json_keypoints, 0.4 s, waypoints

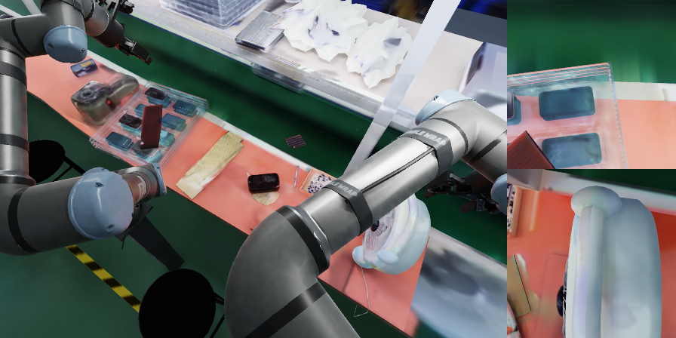R 393 -577 364, 9 18 -98, 18 -97 -16, 88. L 368 369 430, 48 2 -88, 1 -100 -2, 87. Camera -85 -344 944, 46 29 -84, 53 -85 -1
{"right": {"points": [382.0, -599.0, 481.7, 383.1, -525.2, 372.9, 402.9, -629.5, 355.5]}, "left": {"points": [310.6, 366.6, 535.8, 368.5, 315.6, 429.4, 367.4, 422.7, 431.4]}}

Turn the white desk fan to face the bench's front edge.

{"right": {"points": [379.8, -608.4, 479.9, 380.9, -533.0, 372.2, 400.8, -637.1, 353.3]}}
